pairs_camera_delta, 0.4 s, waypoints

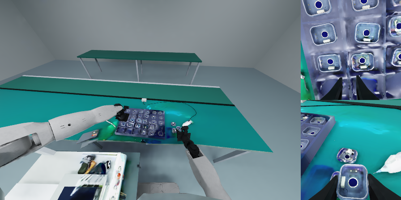R 254 262 742, -11 -35 93, 99 -9 9, 39. L -230 188 779, 5 58 81, 98 13 -15, 18. Base. Camera 777, 0 -72 -70

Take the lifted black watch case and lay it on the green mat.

R: position x=+29 y=+16 z=+11 rotation rx=+0.1 ry=+7.0 rz=+7.2 grip=-7 | L: position x=-41 y=+0 z=+14 rotation rx=+0.5 ry=-2.4 rz=-2.2 grip=+1 | base forward=+0 left=+0 turn_left=+0.0
